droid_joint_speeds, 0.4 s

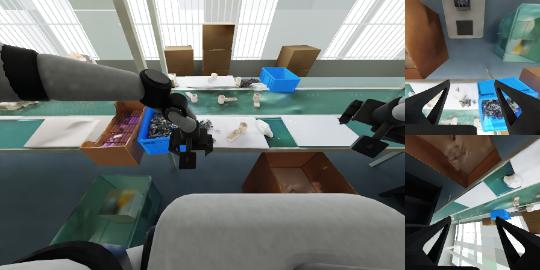R joints 59 76 113 -127 2 -47 -99, 337 -429 298, 42 -41 -81, 70 71 0, 89. L joints -93 62 -92 -125 -21 -33 -63, 319 96 197, 0 0 -100, 1 100 0, 89. Torso joints 608. Base. Camera 64 61 553, 69 0 -72, 0 -100 0

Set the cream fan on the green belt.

[0.00, 0.00, 0.00, 0.00, 0.00, 0.00, 0.00, 0.01, 0.00, 0.00, 0.00, 0.00, 0.00, 0.00, 0.00, 0.01, 0.000, 0.051, -0.008, 0.000]
